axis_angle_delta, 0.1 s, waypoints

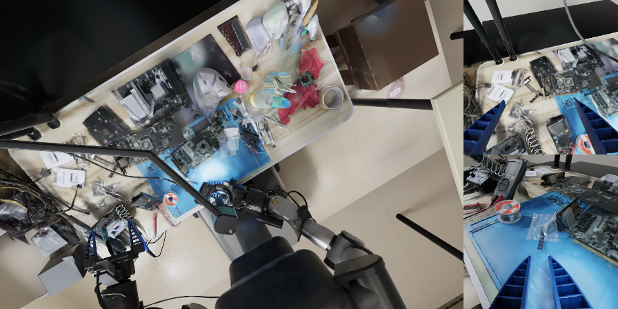R 208 46 20, 61 68 -40, 74 -67 0, 25. L 342 314 262, 78 -23 -59, -27 -96 2, 102. Camera 582 -104 1003, -30 0 -95, -49 -86 15

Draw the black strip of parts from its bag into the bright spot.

right position: 0.4 0.4 -0.1; rotation: -0.16 0.61 -0.77 0.2; gripper: 2.4
